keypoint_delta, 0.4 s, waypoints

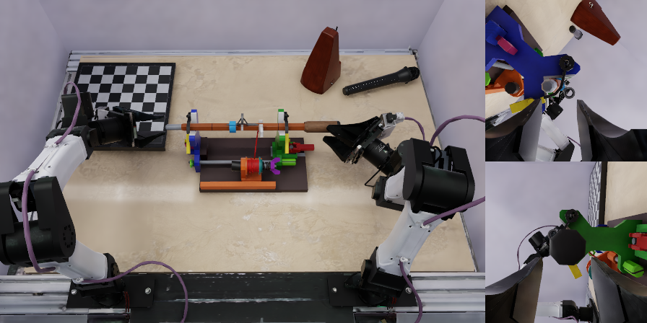R 212 817 520, -70 -3 71, 0 100 4, 50. L -216 796 532, 66 52 54, 3 -74 67, 35. Camera 957, -1 88 48, 100 1 0

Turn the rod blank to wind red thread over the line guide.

R500500500500505500500496500 L500507498510495495512498485
